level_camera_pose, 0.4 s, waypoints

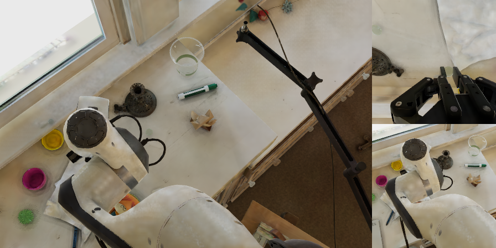R -242 935 313, -20 95 24, -73 1 -68, 19. Camera 1228, 0 93 37, 100 0 0
R440734328480595524427501432019

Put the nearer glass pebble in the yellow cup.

R418734331472591531426500433000
